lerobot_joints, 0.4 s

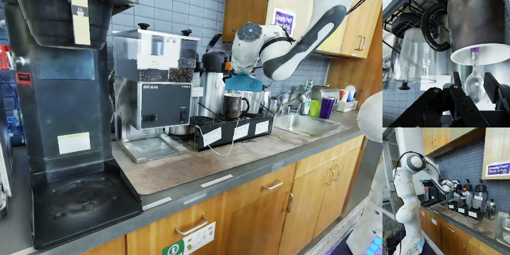R joints -38 -5 30 -131 -81 152 104, 617 -142 249, 58 -59 -56, 71 70 -1, 36. Camera -32 623 345, 75 -60 -29, -61 -79 6
{"j1.pos": -38.4, "j2.pos": -5.4, "j3.pos": 30.0, "j4.pos": -131.4, "j5.pos": -80.7, "j6.pos": 151.7, "j7.pos": 104.3, "grip.pos": 41}

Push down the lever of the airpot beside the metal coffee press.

{"j1.pos": -37.6, "j2.pos": -6.1, "j3.pos": 29.6, "j4.pos": -131.7, "j5.pos": -79.7, "j6.pos": 151.6, "j7.pos": 103.7, "grip.pos": 40}
